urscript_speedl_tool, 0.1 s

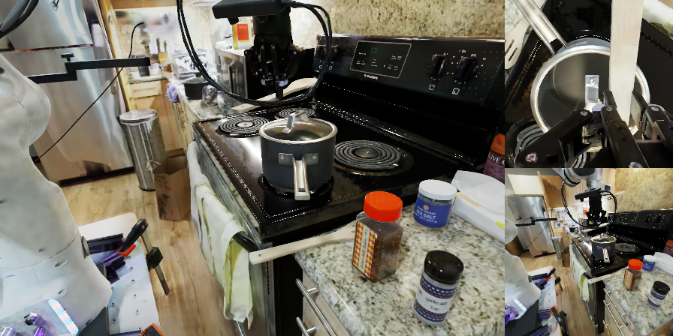R 39 138 629, 1 100 1, -79 0 61, 21. Camera 362, -3 45 89, 100 6 0

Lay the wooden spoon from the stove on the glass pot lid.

speedl(in_tool([-0.011, 0.027, 0.102, 0.01, -0.01, 0.04]), a=5)
rq_move(255)
